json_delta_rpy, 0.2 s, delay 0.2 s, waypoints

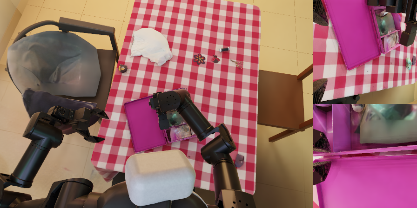R 530 37 39, 36 11 -93, -32 95 -1, 16. L 319 242 164, 0 -70 -71, -100 0 0, 92. Camera 72 6 1233, 35 2 -94, 10 -99 2

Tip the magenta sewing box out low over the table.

{"right": {"position": {"x": 27.1, "y": -67.6, "z": 0.0}, "rotation": {"roll": 0.9, "pitch": 0.6, "yaw": -29.0}, "grip": 0.00}, "left": {"position": {"x": 13.0, "y": -28.8, "z": -10.0}, "rotation": {"roll": -0.1, "pitch": 0.0, "yaw": 0.2}, "grip": 0.90}}
